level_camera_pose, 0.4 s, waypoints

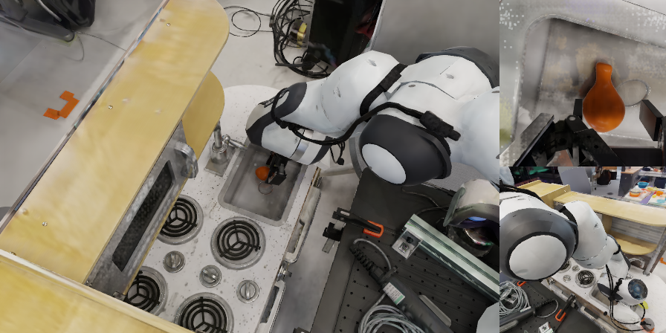R 57 1078 603, -29 95 -6, -9 -10 -99, 59. Camera 1044, 0 87 50, 100 0 0
R514770401471595494491490401059

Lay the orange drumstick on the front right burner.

R513773402470595496490493401060
